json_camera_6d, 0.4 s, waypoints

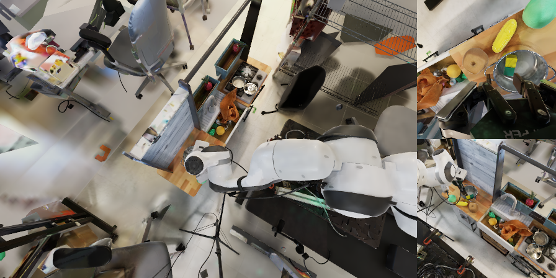R -34 96 905, 5 0 100, -84 54 4, 46. Camera 1152, 0 -27 -96
{"arm": {"position": [-0.034, 0.096, 0.905], "rotation": [0.538, 0.843, -0.030, -0.842, 0.538, 0.043], "gripper": 0.046}}

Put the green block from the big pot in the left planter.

{"arm": {"position": [-0.090, 0.099, 0.976], "rotation": [0.486, 0.874, 0.019, -0.871, 0.482, 0.093], "gripper": 0.045}}
